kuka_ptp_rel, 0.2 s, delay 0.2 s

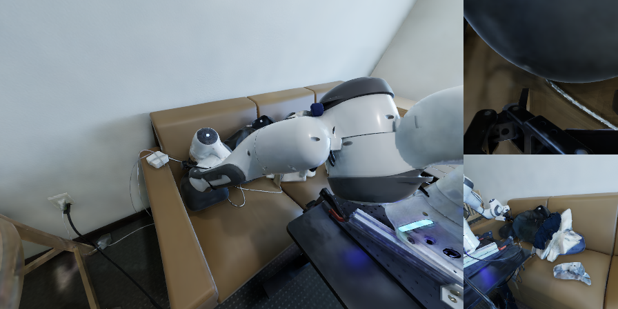R joints 66 92 -40 -61 49 164 21, 651 473 186, 49 8 -87, -8 100 4, 87. Camera 95 575 760, 64 -38 -67, -46 -89 6

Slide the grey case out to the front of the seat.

PTP_REL {A1 -0.54, A2 0.94, A3 0.03, A4 1.28, A5 -0.77, A6 0.06, A7 0.89}
GRIP(88.0)
